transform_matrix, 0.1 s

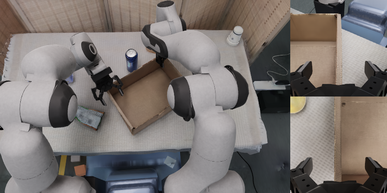R 615 -203 126, -23 -14 -96, -56 83 1, 85. L 405 78 131, -65 -42 -63, -55 84 0, 85. Camera -17 -47 1121, 40 -2 -92, -2 -100 2
right matrix: -0.798 -0.556 -0.231 0.615 -0.537 0.831 -0.144 -0.203 0.272 0.009 -0.962 0.126; gripper: 0.085
left matrix: -0.528 -0.547 -0.649 0.405 -0.350 0.837 -0.421 0.078 0.774 0.005 -0.634 0.131; gripper: 0.085

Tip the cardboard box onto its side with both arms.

right matrix: -0.804 -0.553 -0.217 0.618 -0.534 0.833 -0.142 -0.202 0.259 0.002 -0.966 0.108
left matrix: -0.537 -0.548 -0.641 0.407 -0.350 0.836 -0.421 0.079 0.767 -0.002 -0.641 0.109
